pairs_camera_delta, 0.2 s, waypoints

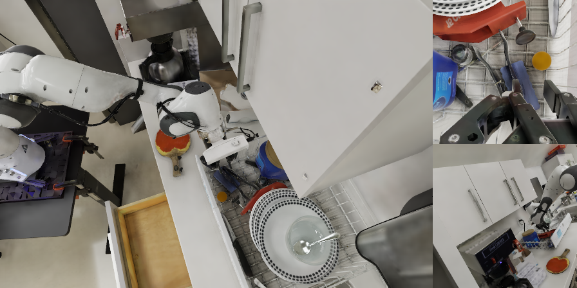R 30 85 980, 25 70 67, -91 41 -10, 34. Camera 1071, -1 -45 -89

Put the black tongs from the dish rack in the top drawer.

position x=+32 y=+14 z=+14 rotation rx=-5.6 ry=-9.2 rz=-12.4 grip=+1
